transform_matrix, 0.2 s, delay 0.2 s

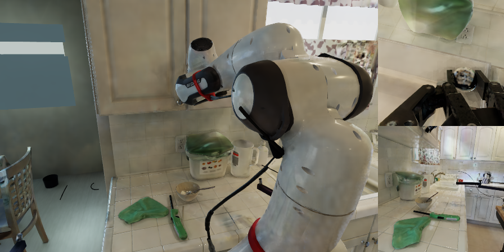R 681 -9 524, 72 -16 -68, -4 96 -26, 34. Camera -268 257 730, 92 -22 -31, -24 -97 0
matrix: -0.697 -0.035 0.717 0.681 -0.211 0.965 -0.158 -0.009 -0.686 -0.261 -0.679 0.524; gripper: 0.034

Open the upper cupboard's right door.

matrix: -0.658 -0.184 0.730 0.620 -0.313 0.949 -0.043 -0.021 -0.685 -0.256 -0.682 0.524; gripper: 0.000
